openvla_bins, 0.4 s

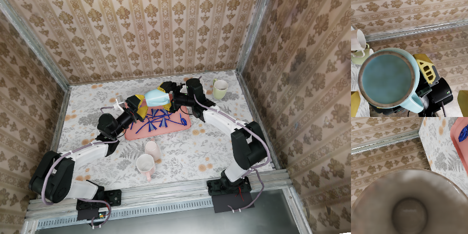R -65 -96 899, -89 -17 42, 16 75 65, 81. L -141 -62 860, 68 -68 26, -3 -38 -92, 93. Camera 961, -2 -54 -84

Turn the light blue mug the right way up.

153 129 146 142 159 105 110 122 130 100 147 120 145 254
